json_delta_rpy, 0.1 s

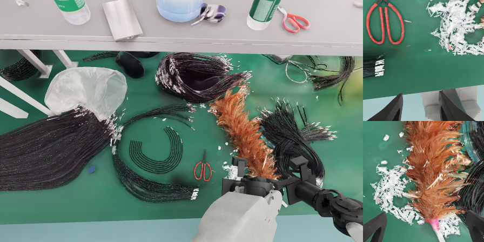R 600 -49 162, 51 15 -85, 27 -96 0, 89. L 562 133 144, 7 0 -100, -17 -99 -1, 40. Base. Camera 556 327 758, 41 -5 -91, -4 -100 4

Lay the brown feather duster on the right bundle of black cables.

{"left": {"grip": 0.44}, "base": {"forward": 4.8, "left": 1.3, "turn_left": 0.0}}
